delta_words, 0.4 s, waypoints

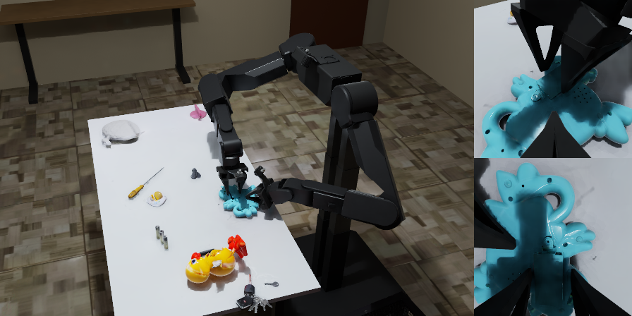R -12 1159 1485, 6 97 -24, -96 -1 -28, 41. L 42 1164 1459, -81 47 35, 40 1 92, 0. Camera 1202, 0 56 83, 100 0 0

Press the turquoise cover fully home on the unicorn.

R right 1 up 21 away 1 tipaway 0 close 33 L right 10 down 27 near 6 tipnear 1 tipright 4
